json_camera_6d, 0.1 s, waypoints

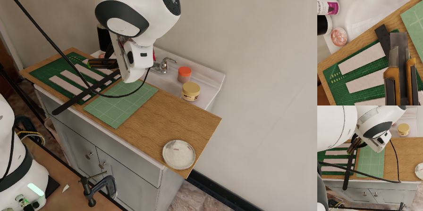R -168 -146 689, -57 21 80, 28 96 -5, 31. Camera 533, 7 -71 -70
{"arm": {"position": [-0.168, -0.146, 0.689], "rotation": [0.776, -0.191, 0.601, 0.277, 0.959, -0.052], "gripper": 0.031}}

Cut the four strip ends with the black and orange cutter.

{"arm": {"position": [-0.165, -0.158, 0.721], "rotation": [0.735, 0.117, 0.668, -0.070, 0.993, -0.097], "gripper": 0.012}}
